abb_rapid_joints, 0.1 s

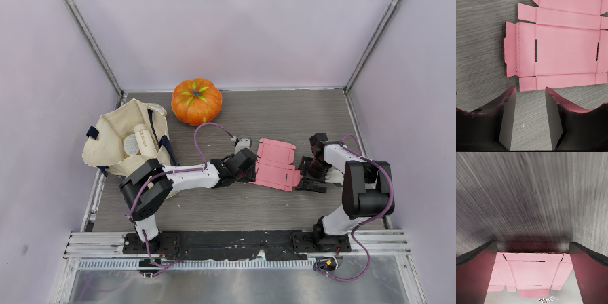R joints 0 90 46 -46 0 104, 247 -271 16, -1 0 -100, -97 24 1, 87. L joints -57 103 61 -7 -15 -45, 252 -59 62, 55 -40 -73, -22 -92 33, 37. Camera -168 12 962, 50 1 -87, -1 -100 -2
T_ROB_R: MoveAbsJ [0.2,90.3,46.2,-46.5,-0.2,104.2], vmax, fine, tool0;
T_ROB_R: g_MoveTo 86.9;
T_ROB_L: MoveAbsJ [-57.3,102.6,61.0,-7.3,-15.2,-45.4], vmax, fine, tool0;
T_ROB_L: g_MoveTo 37.1;

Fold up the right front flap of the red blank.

T_ROB_R: MoveAbsJ [0.4,87.6,49.9,-53.0,-0.2,104.4], vmax, fine, tool0;
T_ROB_R: g_MoveTo 87.4;
T_ROB_L: g_MoveTo 35.9;
